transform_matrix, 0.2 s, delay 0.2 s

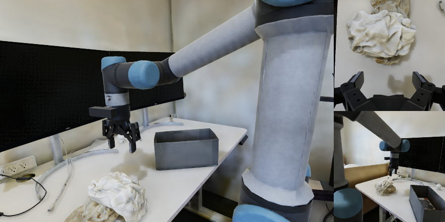R 470 59 180, 0 2 -100, 100 0 0, 85. Camera 54 494 441, 46 -86 -23, -89 -46 -5
matrix: 0.002 1.000 0.002 0.470 1.000 -0.002 0.019 0.059 0.019 0.002 -1.000 0.180; gripper: 0.085

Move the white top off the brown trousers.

matrix: 0.083 0.997 -0.003 0.469 0.997 -0.083 -0.003 0.109 -0.003 -0.003 -1.000 0.174
